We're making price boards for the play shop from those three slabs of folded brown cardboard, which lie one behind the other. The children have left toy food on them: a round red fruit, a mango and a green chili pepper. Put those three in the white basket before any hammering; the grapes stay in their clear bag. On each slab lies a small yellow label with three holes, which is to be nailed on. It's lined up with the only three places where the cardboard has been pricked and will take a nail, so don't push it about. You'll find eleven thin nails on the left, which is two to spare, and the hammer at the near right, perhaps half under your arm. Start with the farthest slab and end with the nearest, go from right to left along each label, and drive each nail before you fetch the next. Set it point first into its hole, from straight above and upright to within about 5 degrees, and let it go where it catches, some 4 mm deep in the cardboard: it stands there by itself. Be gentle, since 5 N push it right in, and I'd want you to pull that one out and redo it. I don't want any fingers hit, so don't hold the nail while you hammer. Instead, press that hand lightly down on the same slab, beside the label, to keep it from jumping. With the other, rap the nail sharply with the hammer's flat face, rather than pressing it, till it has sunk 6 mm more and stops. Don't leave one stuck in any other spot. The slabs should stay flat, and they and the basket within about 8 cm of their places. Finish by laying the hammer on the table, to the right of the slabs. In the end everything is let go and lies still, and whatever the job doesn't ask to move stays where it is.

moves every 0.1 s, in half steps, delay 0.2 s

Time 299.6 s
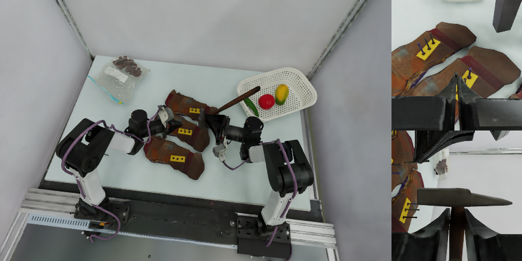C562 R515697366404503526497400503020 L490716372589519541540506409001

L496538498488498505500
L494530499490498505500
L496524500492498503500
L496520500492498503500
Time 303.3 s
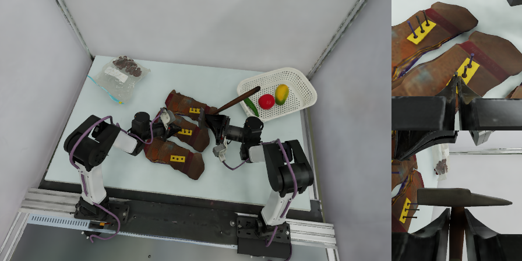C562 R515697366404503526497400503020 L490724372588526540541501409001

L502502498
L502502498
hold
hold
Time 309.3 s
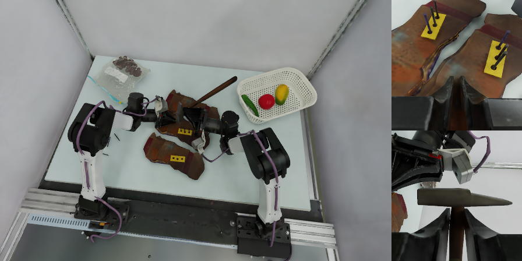C562 R493694373402496520503400491020 L483729385595527515515502401009

R500734496448500479490 L496514496494496503500
R499616494471500489490 L496512496494498503500
R499460494504500502490 L496514496494498503500
R499426494 L496512496494498503500
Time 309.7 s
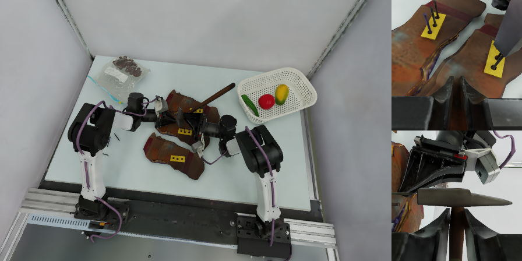C562 R493709374402500520500400497020 L483729385595527515515502401009

R499434494 L497512494494498503500
R501454492 L497512494494498503500
R501482492 L497512494494496503500
R501488494 L496514496494496503500
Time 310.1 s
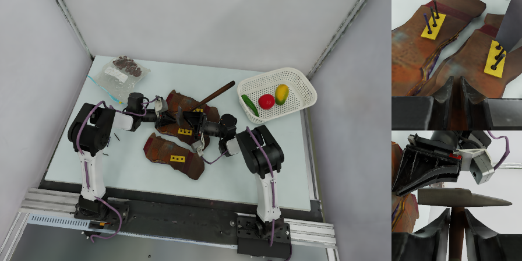C562 R493704374402498520500400494020 L483729385595527515515502401009

R501488492 L496514496494496503500
R501488494 L496514496494496503500
R501486494 L496512496494496503500
R499492494 L496514496494496503500
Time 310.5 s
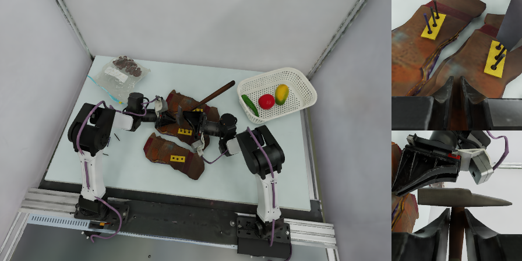C562 R493704374402499520500400495020 L483729385595527515515502401009

R500502496 L496514496494496503500
R500508498 L496512496494496503500
R500508500 L496514496494496503500
R502506502 L495514494494496503500
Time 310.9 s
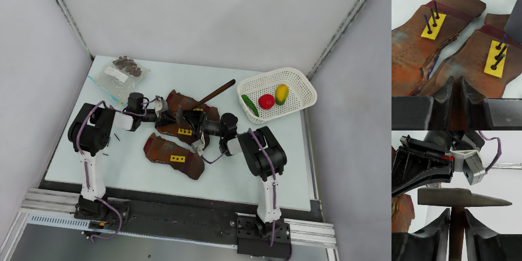C562 R493702373402498520501400495020 L483729385595527515515502401009

R500504502 L496514496494496503500
R500504502 L496514496494496503500
L496514496494496503500
L496512496494496503500
L496512496494496503500
L496512496494496503500
L496514496494496503500
L496514496494496503500
L496512496494496503500
R509496487 L502490502504500498500
R517488472498498498490 L507466509514502495500
R535478446 L510432515523504492500
R547456427500494498490 L512400523533504489500
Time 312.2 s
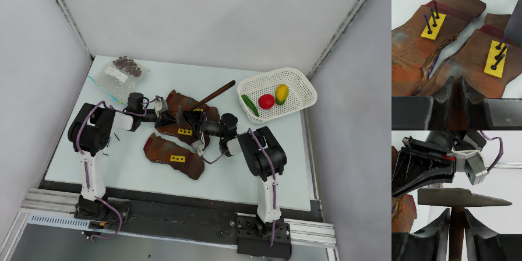C562 R493703372402499520500400497020 L483729385595527515515502401009

R557440412504492498490 L502388522537502490500
R569444404506492497490 L492374521539500492500
R574464398502490496490 L452380519533478507500
R571484392499488494490 L416404509520456520500
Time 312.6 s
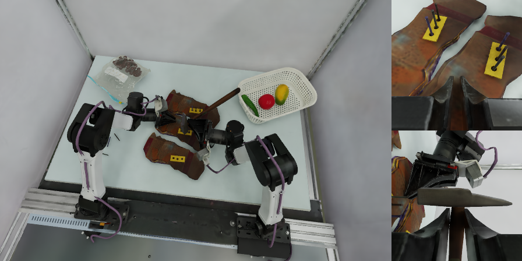C562 R499700361402502520498400501020 L483726386595526515515505401009

R562498399495488492490 L380444488498426536500
R553504408495486492490 L367472475483408548500
R541506425495488494490 L375484461473404547500
R534514436495488494490 L384486452466406542500
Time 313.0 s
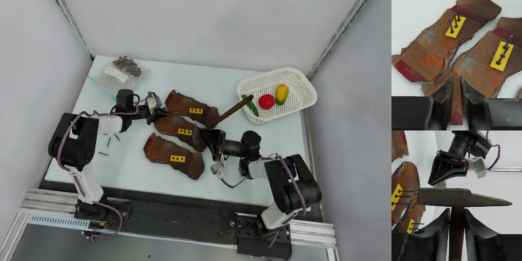C562 R511694345402504518496400501020 L469716385583539541538514409009

R525520451493490495490 L400488442461410532500
R518520462494490497490 L407492437458412524500
R509516475494492499490 L415494438455414517506
R506514481494492499490 L421492440455416513506
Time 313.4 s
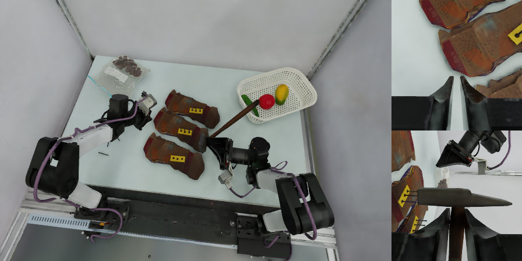C562 R515694338402505516495400501020 L456714379554560559566513426009

R505512485496492498490 L431484451456418506506
R505510487496492498490 L440468464460420502500
R503508488498492500490 L447462473461420496500
R503506490498494500490 L451470477459420492500
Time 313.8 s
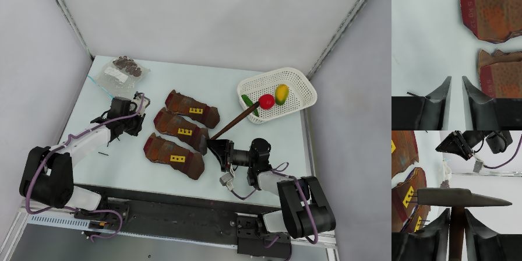C562 R516695337401506516494400502020 L444717369525580555588506452015

R501504490498494500490 L451486477453420489500
R501504492 L451496477450420485500
R501504494 L454498481450420483500
L456496486452422481500
